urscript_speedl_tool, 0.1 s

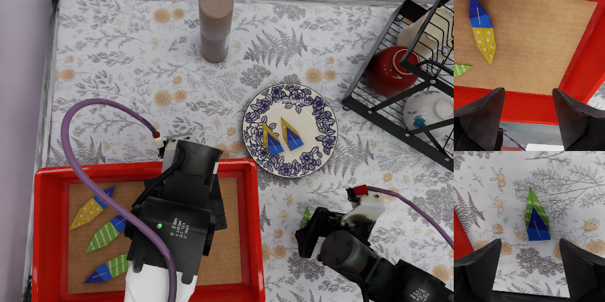R 221 669 -85, -14 89 43, 96 22 -16, 73. L -33 585 -42, -3 99 12, 98 1 20, 58. Camera 723, 5 99 13, 100 -5 0

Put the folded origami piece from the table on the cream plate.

speedl(in_tool([-0.046, -0.039, 0.038, -0.04, 0.15, -0.36]), a=5) # right
rq_move(51) # right
speedl(in_tool([-0.063, -0.164, 0.154, 0.06, -0.05, -0.15]), a=5) # left
rq_move(91) # left
